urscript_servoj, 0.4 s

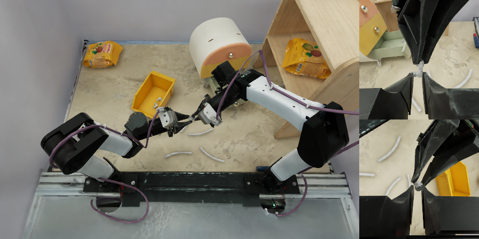R joints 36 89 68 -52 -53 -107, 208 -15 168, -32 75 -57, 59 63 50, 13. L joints -42 85 12 75 28 8, 212 11 144, 34 -94 3, -93 -34 -16, 18. Camera -168 31 879, 46 1 -89, 1 -100 -1
servoj([0.6228, 1.5496, 1.1948, -0.9038, -0.9212, -1.8597]) # right
rq_move(217) # right
servoj([-0.7285, 1.4770, 0.2097, 1.3088, 0.4924, 0.1420]) # left
rq_move(202) # left

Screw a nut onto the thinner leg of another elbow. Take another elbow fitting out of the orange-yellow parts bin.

servoj([0.6587, 1.3961, 0.9982, -0.5298, -0.8356, -1.2773]) # right
rq_move(255) # right
servoj([-0.7321, 1.4818, 0.2061, 1.3401, 0.4867, 0.1361]) # left
rq_move(255) # left
